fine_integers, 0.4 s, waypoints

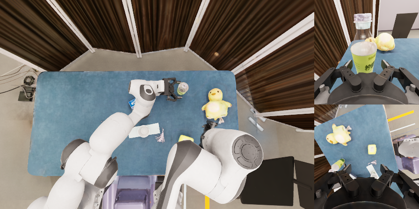R 390 -337 392, 0 0 -100, -96 28 0, 85. L 657 -285 100, 9 -91 -40, -100 -8 -4, 85. Camera 435 -140 1048, 13 0 -99, 7 -100 1
38973,-33692,39215,-18861,25113,0,8490,65734,-28531,10033,15659,-14833,10750,8499

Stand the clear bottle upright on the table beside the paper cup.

38911,-33697,39281,-18856,25071,62,8500,66605,-29345,9730,15631,-14759,10863,8500
